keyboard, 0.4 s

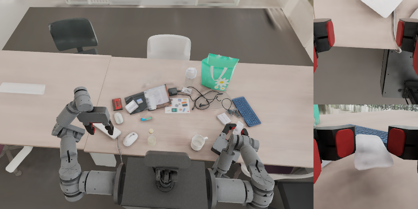R 600 1299 623, 59 13 80, 81 0 -59, 22. L -379 1203 545, -1 100 -2, 100 1 -7, 106. Camera 1364, 0 84 54, 100 0 0

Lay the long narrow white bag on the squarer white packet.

R> a2 r7 w18 i2 q3 x10
